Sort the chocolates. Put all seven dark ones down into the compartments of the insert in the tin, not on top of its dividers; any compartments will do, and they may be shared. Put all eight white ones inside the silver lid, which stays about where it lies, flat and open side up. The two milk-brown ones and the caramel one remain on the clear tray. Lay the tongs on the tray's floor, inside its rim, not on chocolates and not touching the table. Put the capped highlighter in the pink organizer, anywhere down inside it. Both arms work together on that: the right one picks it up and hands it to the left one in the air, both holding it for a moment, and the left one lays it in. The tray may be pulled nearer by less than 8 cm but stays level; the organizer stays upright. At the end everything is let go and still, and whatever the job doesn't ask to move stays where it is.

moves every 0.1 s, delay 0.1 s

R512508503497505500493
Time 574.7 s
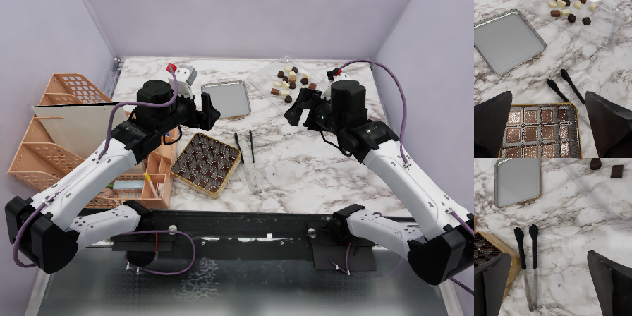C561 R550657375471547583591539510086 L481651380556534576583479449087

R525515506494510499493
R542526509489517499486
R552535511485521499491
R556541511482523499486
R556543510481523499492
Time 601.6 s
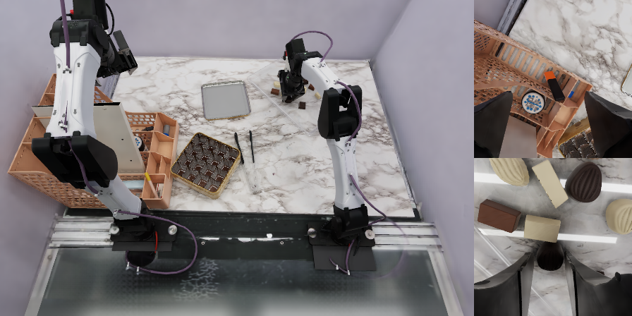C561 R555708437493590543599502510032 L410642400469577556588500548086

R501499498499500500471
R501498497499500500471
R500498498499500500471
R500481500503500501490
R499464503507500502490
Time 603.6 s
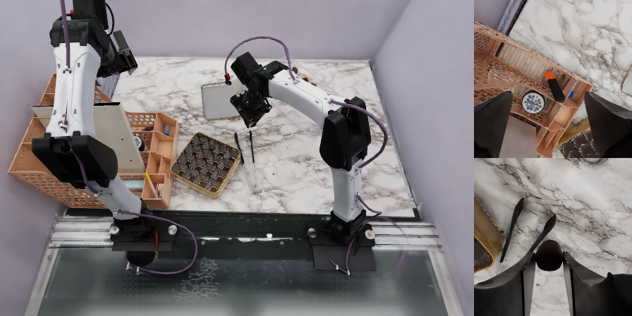C561 R512685388476593529576499566030 L410642400469577556588500548086

R459504423494476495490
R462507427494477495490
R465511433494479495490
R477520454496485495490
R487529473497491496490
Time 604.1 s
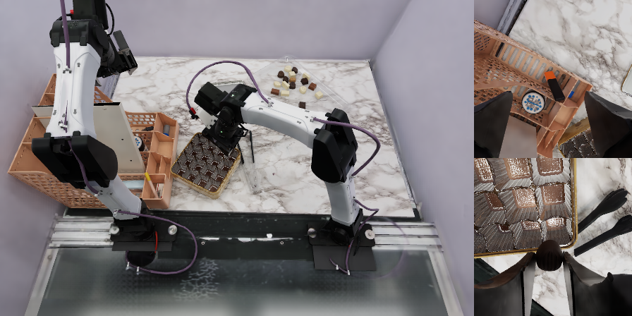C561 R494686361474595515553501585030 L410642400469577556588500548086

R496529490499496498490
R500527497
R499519499
R498512500
R498509501
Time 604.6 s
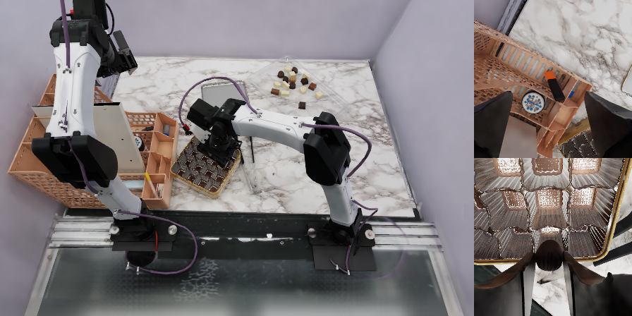C561 R492693356476596511549502587030 L410642400469577556588500548086

R500509500
R501509499
R501509498
R502507498
R500504499
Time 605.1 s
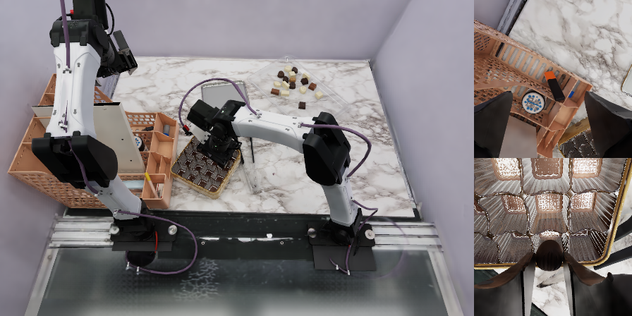C561 R491694356475596512548502587030 L410642400469577556588500548086

hold
hold
hold
hold
hold
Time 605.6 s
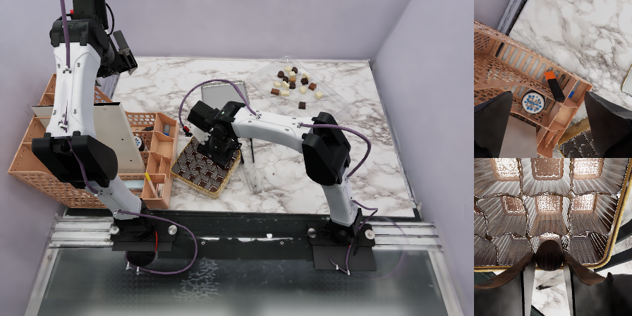C561 R491695357475596512548502588030 L410642400469577556588500548086

R501504500
R501509499499501499490
R501509499
R500506499
R499503500
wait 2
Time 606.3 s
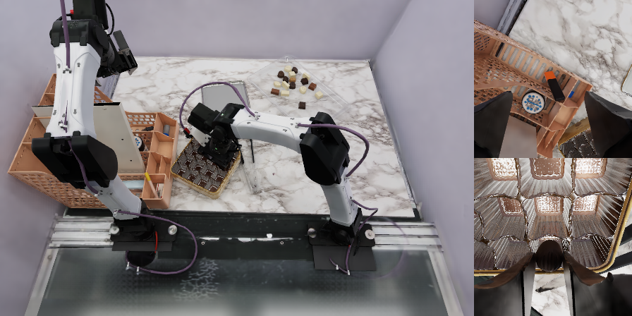C561 R492697356476596511548502588030 L410642400469577556588500548086

hold
R499501500500501500514
R499500500500501500509
R500500500500501500508
hold
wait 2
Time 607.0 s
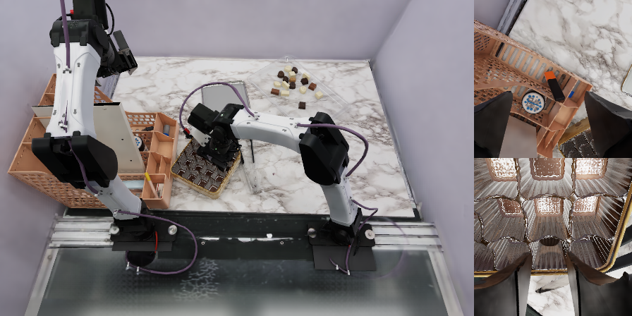C561 R491698356476596511548502588038 L410642400469577556588500548086

hold
R499482501503501505500
R499465502505501509500
R507451514508504512500
R515438525510507515500
R530448545510512514500
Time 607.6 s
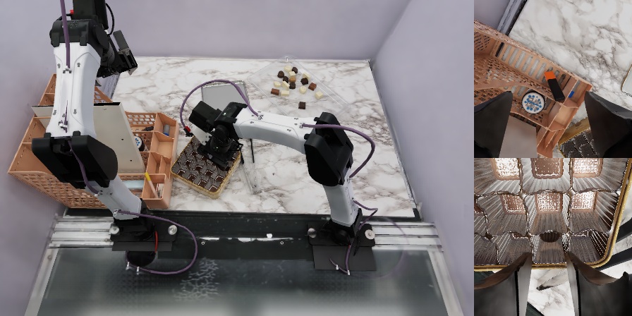C561 R492693357472595514549502587038 L410642400469577556588500548086

R543466560509517510500
R551486566507518506500
R552496566506518504500
R550496564507516504500
R547492565508515504500
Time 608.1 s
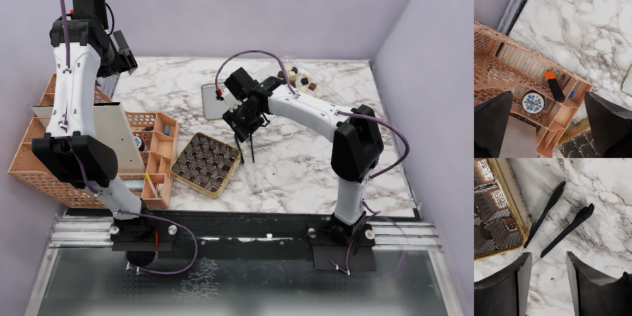C561 R511685379469591529570501571038 L410642400469577556588500548086

R546492567508514505500
R546494567508514504500
R545497570508514504500
R543498572508514504500
R542498573509514504500
